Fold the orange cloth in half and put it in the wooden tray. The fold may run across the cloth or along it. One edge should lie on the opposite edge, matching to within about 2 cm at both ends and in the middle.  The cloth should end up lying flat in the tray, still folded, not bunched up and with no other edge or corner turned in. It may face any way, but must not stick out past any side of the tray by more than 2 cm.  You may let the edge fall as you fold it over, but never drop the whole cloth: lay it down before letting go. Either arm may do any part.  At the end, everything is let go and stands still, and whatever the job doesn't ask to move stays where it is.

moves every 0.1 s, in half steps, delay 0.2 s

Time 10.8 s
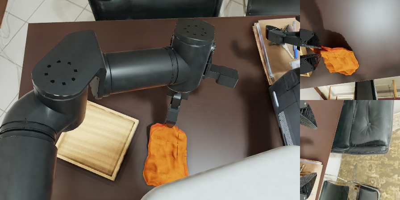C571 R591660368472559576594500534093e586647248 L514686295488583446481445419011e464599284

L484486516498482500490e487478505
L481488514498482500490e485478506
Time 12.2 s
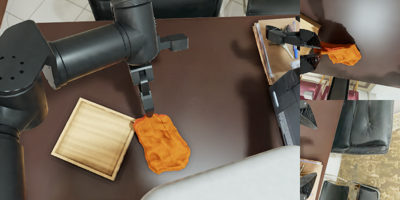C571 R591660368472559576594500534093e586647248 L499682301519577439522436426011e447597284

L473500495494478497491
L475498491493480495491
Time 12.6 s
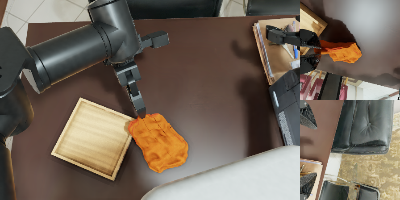C571 R591660368472559576594500534093e586647248 L494682300529574439532433433011e440598282

L481500490496484498491e469494489
L481498488496484496491e462494488
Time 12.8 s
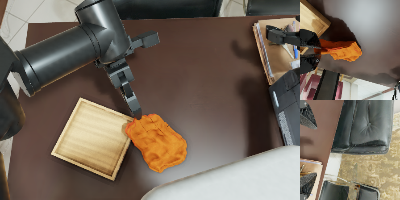C571 R591660368472559576594500534093e586647248 L491682299535571439536430438011e436599280

L469498491496482498491
L475498489496484498491
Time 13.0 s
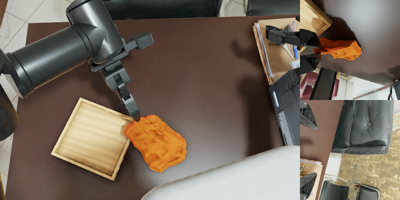C571 R591660368472559576594500534093e586647248 L490682298538570440538429441011e433599279

L478498486498484496491
L478496486498484496491
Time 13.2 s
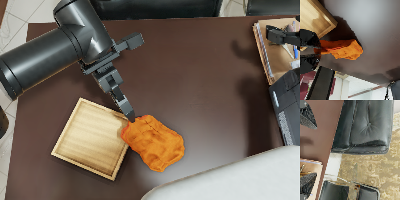C571 R591660368472559576594500534093e586647248 L487682297542569442541428444010e429599277

L474498487498482498491
L476498486498482500491
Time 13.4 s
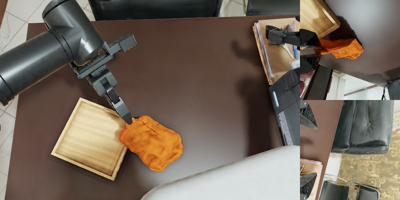C571 R591660368472559576594500534093e586647248 L484682295547568444544427448010e424600274

L483496490498488498491e470488485
L483496490500490498491e470482485
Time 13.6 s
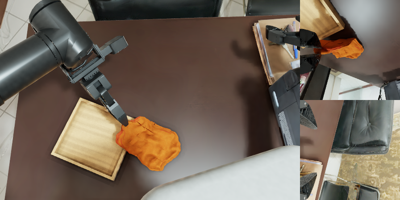C571 R591660368472559576594500534093e586647248 L481682294551568447548427452010e420601272

L471500493502488504491
L469500489502484504491
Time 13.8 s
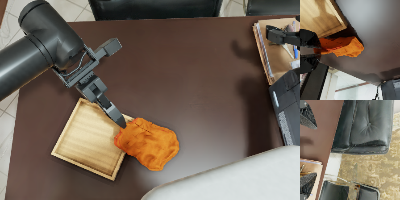C571 R591660368472559576594500534093e586647248 L481682293553567449548426453010e417600270

L474496487502484500491
L481496490500490500491
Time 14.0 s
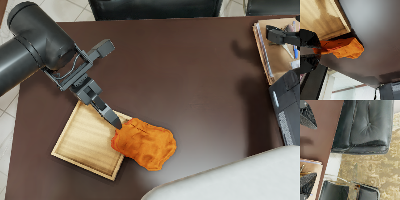C571 R591660368472559576594500534093e586647248 L477682292555569452552427456010e413600267

L479498492500490502491e476482484
L479498492502490502491e472476481
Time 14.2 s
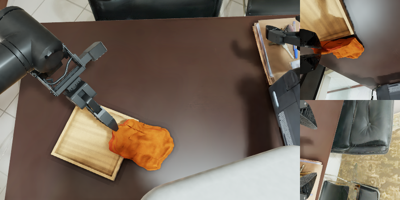C571 R591660368472559576594500534093e586647248 L475682291557569454554427457010e411600265

L463500496505488506491
L469498493505488506491
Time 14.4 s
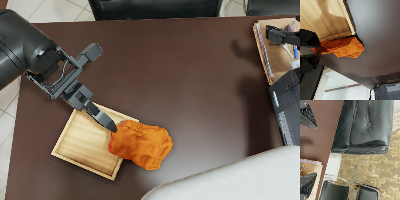C571 R591660368472559576594500534093e586647248 L474682290558569456555427459010e409599263

L471498493502488504491
L481498494500494502491
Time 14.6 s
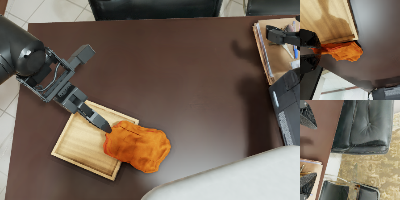C571 R591660368472559576594500534093e586647248 L470682290558571460559429461010e406597260

L480498498502496504491e487478491
L476498503505496508491e487474491
